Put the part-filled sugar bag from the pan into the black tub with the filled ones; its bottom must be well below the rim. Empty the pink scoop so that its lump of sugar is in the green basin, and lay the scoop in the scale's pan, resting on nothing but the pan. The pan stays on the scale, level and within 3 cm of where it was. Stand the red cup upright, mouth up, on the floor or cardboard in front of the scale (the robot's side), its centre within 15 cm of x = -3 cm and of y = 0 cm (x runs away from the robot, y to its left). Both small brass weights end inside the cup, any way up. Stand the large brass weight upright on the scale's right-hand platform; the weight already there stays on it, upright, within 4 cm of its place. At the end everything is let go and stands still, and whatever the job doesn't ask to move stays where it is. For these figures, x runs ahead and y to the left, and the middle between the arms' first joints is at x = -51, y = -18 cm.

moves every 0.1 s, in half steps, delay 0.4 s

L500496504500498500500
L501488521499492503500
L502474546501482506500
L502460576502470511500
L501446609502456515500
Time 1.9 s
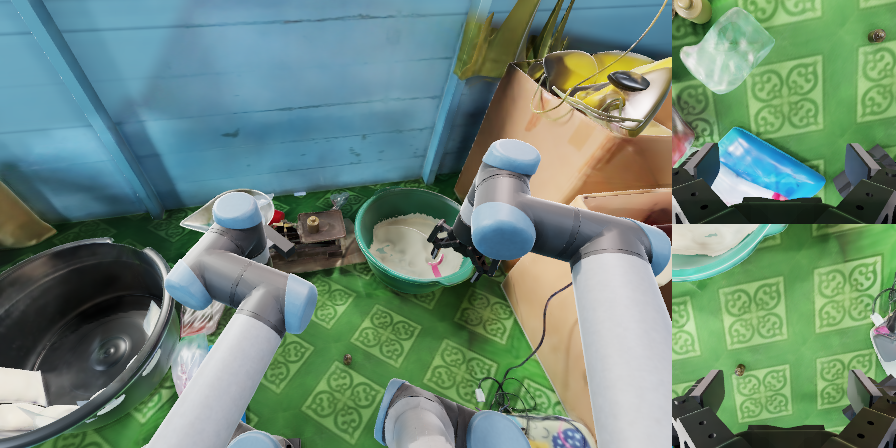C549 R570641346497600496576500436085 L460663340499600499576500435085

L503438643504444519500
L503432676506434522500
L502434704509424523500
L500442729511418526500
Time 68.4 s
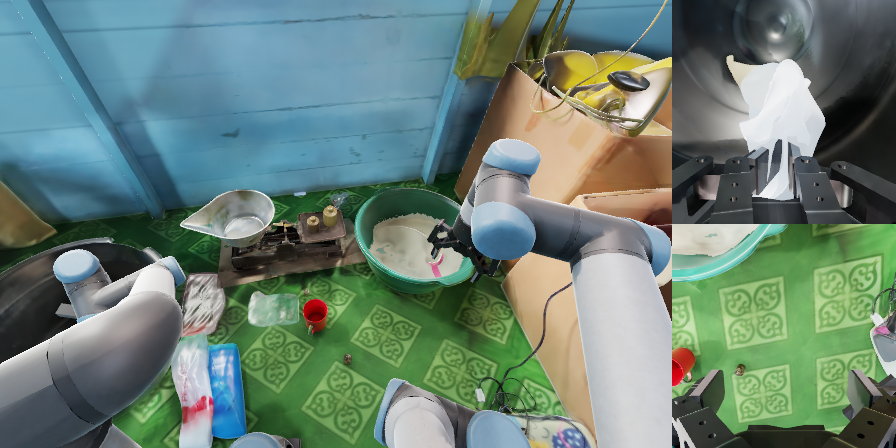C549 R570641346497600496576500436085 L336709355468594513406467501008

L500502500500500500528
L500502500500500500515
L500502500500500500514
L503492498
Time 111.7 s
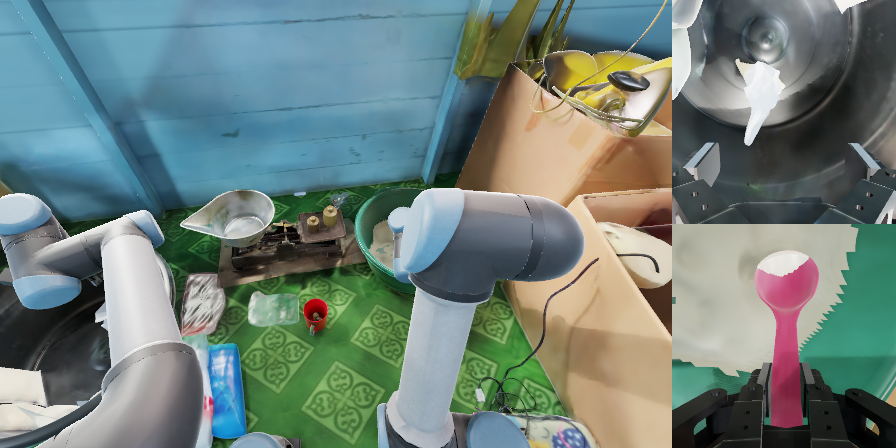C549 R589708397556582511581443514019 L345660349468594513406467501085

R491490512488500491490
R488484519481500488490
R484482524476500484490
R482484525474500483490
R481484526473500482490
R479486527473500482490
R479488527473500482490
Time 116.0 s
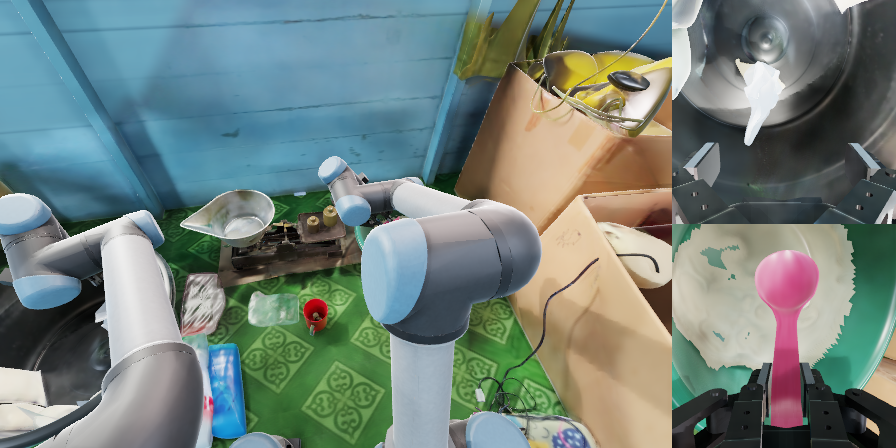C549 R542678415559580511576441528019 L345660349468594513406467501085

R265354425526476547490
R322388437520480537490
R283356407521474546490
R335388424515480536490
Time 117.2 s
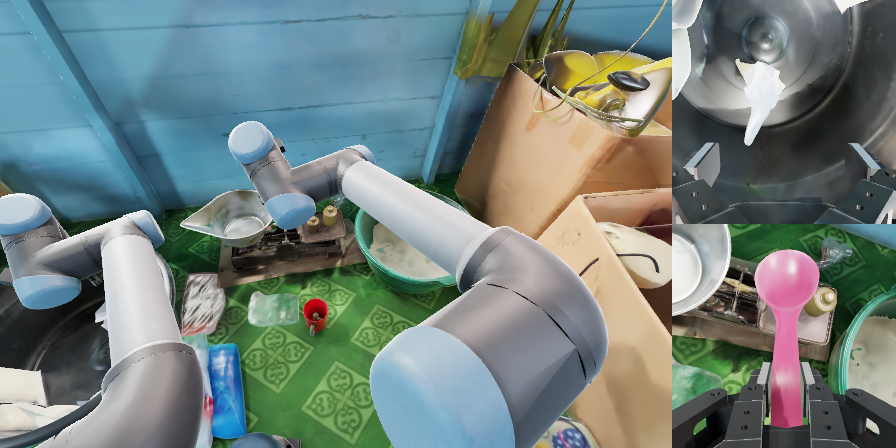C549 R474637397512589544589471535019 L345660349468594513406467501085

hold
hold
hold
R482516509498502504490
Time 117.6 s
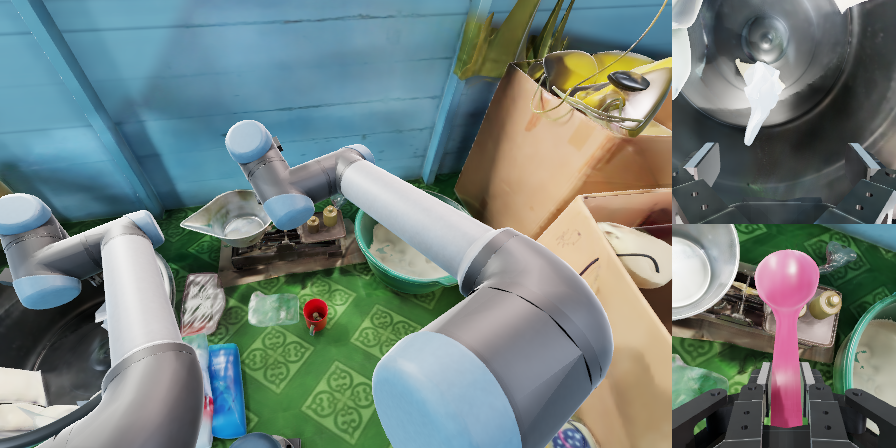C549 R472636396510589544589472536019 L345660349468594513406467501085

R432552527494504513490
R366608548489508525490
R301666562483512538490
R326648552485512533490
R305676548481514537490
R312682537480514536490
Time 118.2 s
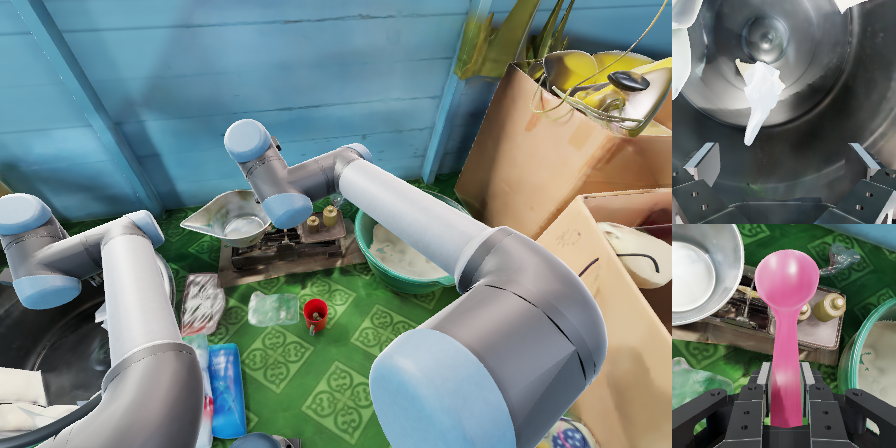C549 R469637397508590544590475535019 L345660349468594513406467501085

R354646525484510528490
R381626516486508523490
R425586508491506512490
R455556504494504506490
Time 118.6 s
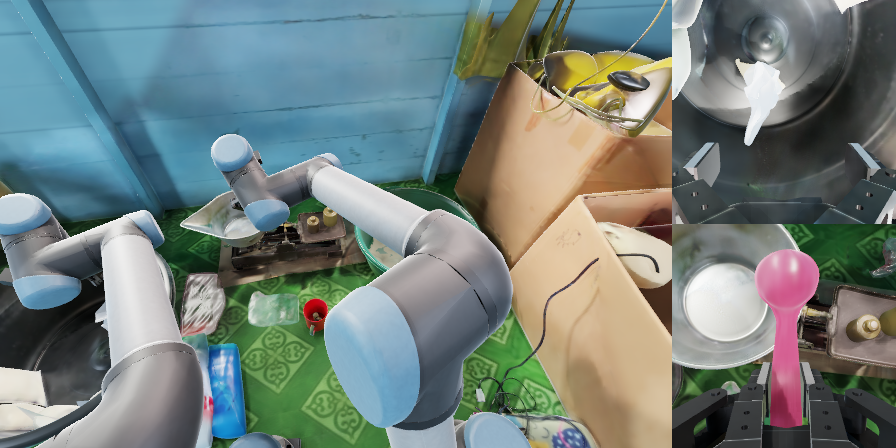C549 R447654404496592538594491532019 L345660349468594513406467501085

R478536502
R489524502
R496516500
R498514501
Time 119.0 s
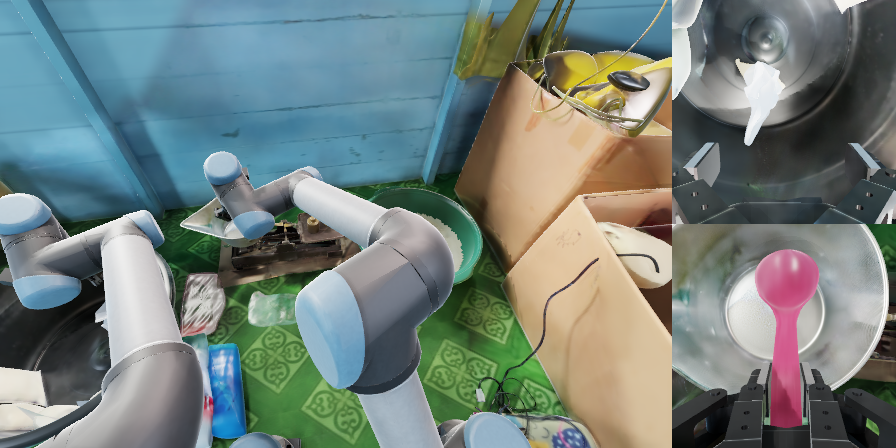C549 R432669406488593533596503528019 L345660349468594513406467501085

R500512500
R500508500
R502504499
hold
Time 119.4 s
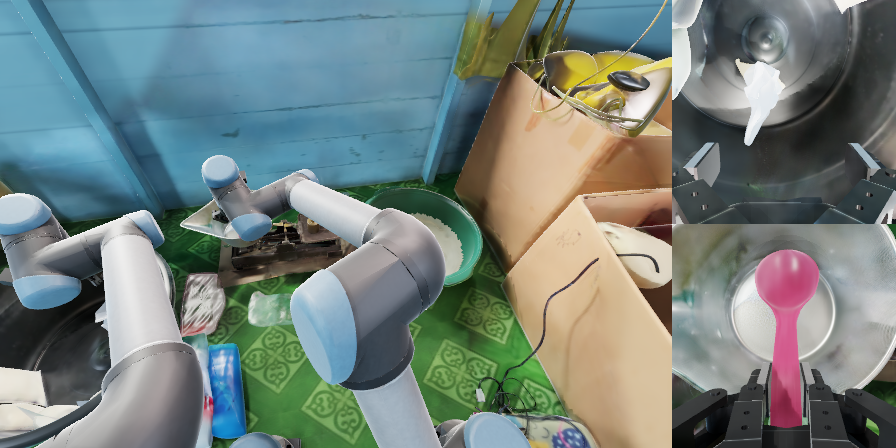C549 R430671406487594533596504527019 L345660349468594513406467501085

hold
hold
R501508497
R500518496
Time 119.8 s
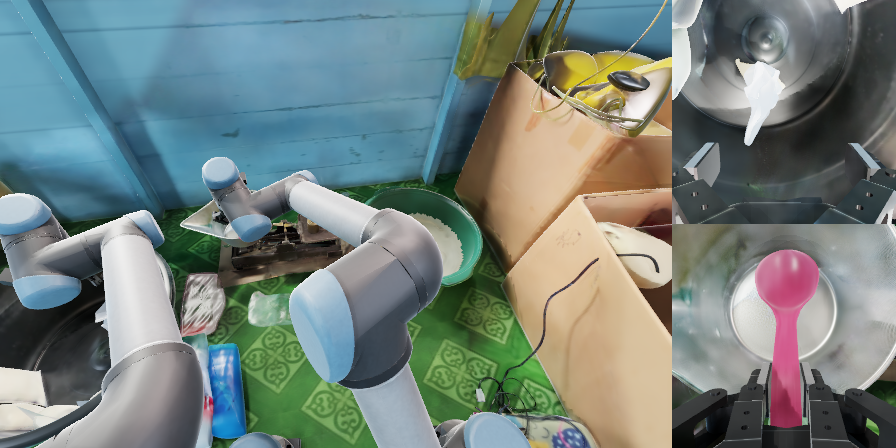C549 R429672406487594532596503527019 L345660349468594513406467501085

R497528495
R497536495
R497538495
R498536497
R501532497
R501528497
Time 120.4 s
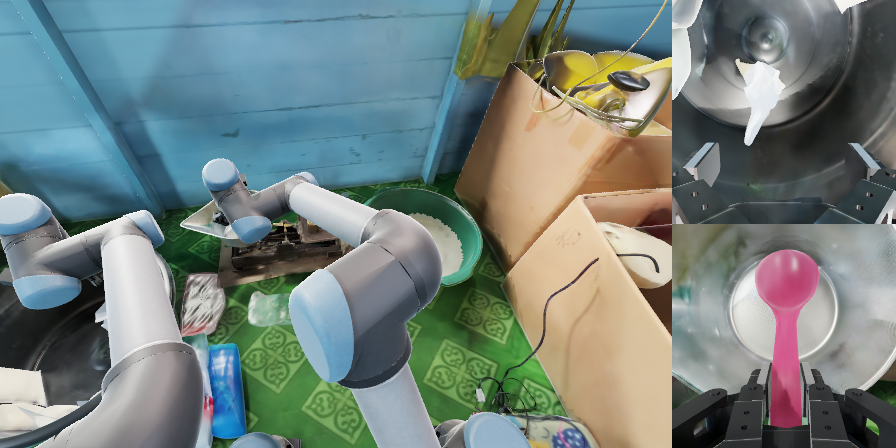C549 R429674406487594532596503527019 L345660349468594513406467501085

R502522499
R502516499
R502512499500500500517
R502508499500500500517
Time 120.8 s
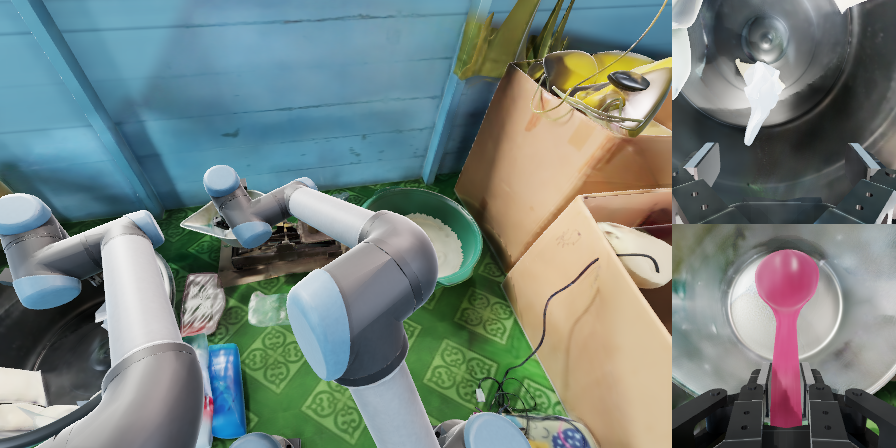C549 R429678406487594532596503527019 L345660349468594513406467501085

R502506499500500500517
R500504500500500500517
R500502500500500500511
hold
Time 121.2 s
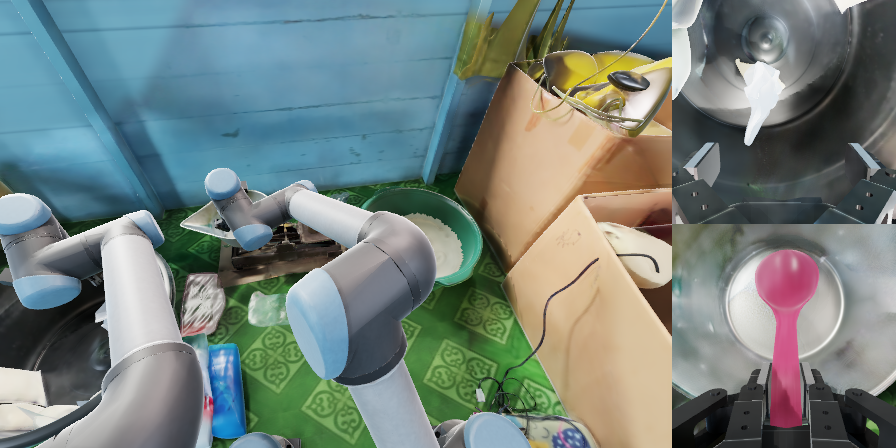C549 R429680406487594532596503527019 L345660349468594513406467501085

R500488500
R500476500
R500464500500500500516
R500454500500500500516
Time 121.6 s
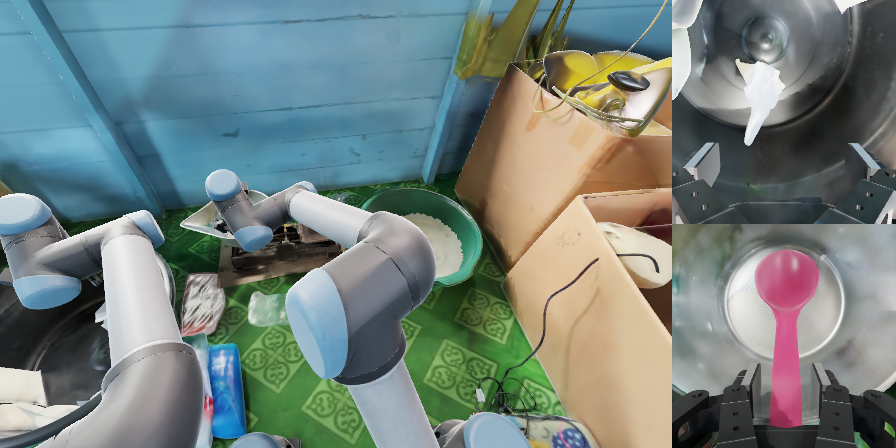C549 R429680406487594532596503527036 L345660349468594513406467501085

R498444501501500502533
R498440501501500502532
R499436503501500502536
R499436503501500502533
R499446503501500502520
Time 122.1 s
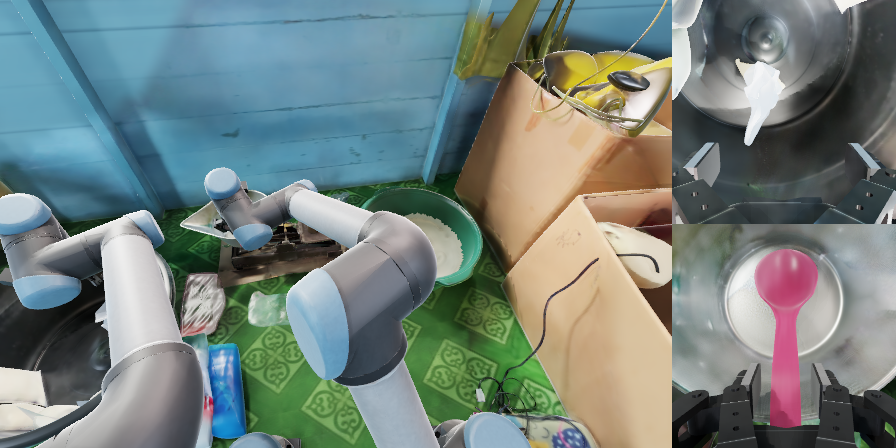C549 R429679405488594532596503527043 L345660349468594513406467501085

R499456503501500502516
R499468503
R499474503
R499478503
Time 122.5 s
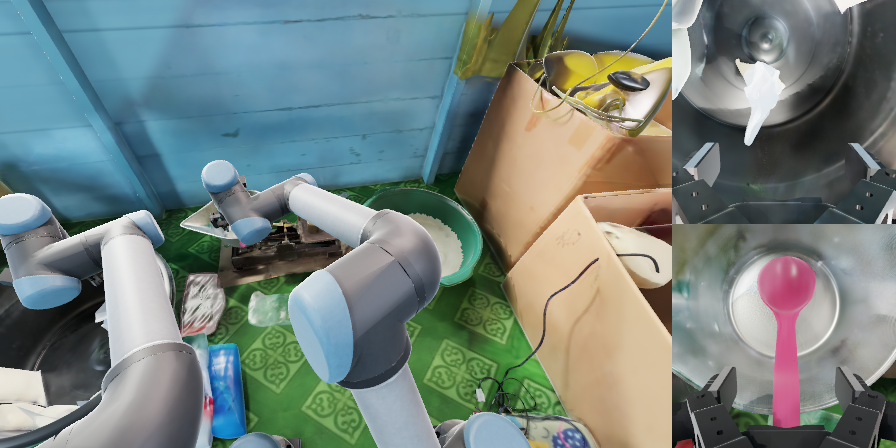C549 R429674405488594532596503527075 L345660349468594513406467501085

R499480503
R499482503
R499486503
R499492503
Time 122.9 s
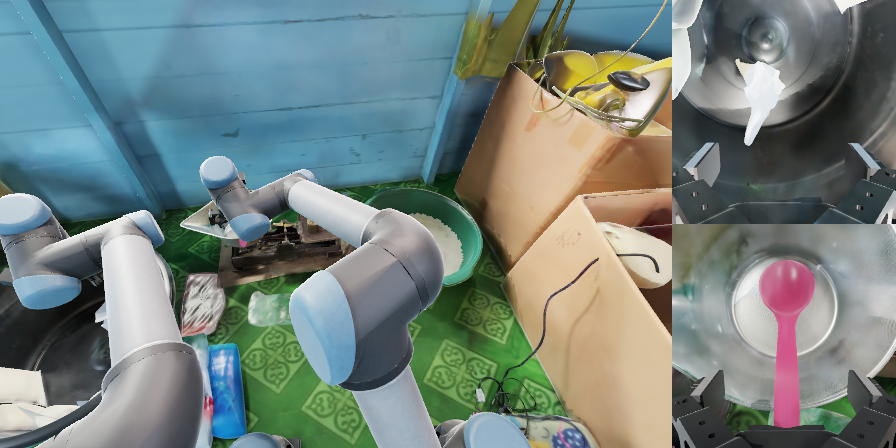C549 R429672405488594531596503527085 L345660349468594513406467501085

hold
hold
hold
R500504500
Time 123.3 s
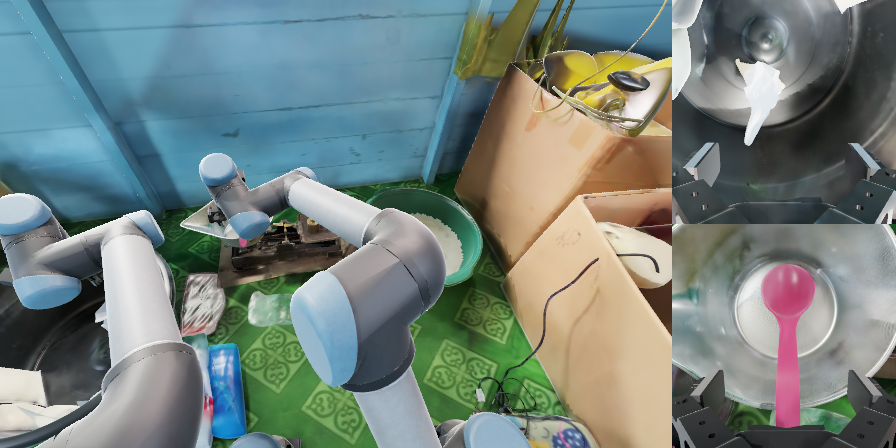C549 R429669405487594532596504527085 L345660349468594513406467501085

R499504498
R499504498
R500504500
R500504500
R499504498
R499504498
R504478460
R517426370
R540382284
R538390300
R545398304
R535432364
